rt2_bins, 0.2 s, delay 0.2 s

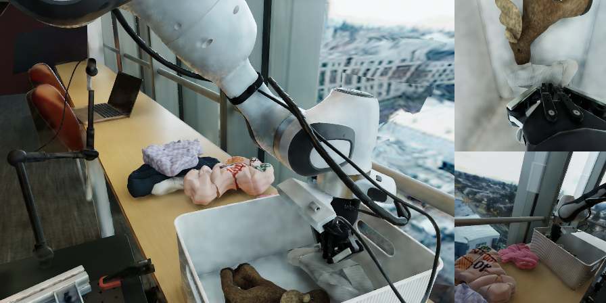R 687 -10 61, 0 -1 -100, 3 100 -1, 10. Camera 295 -420 527, 35 85 -39, 92 -38 0

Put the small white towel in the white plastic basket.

0 128 128 123 128 128 128 254
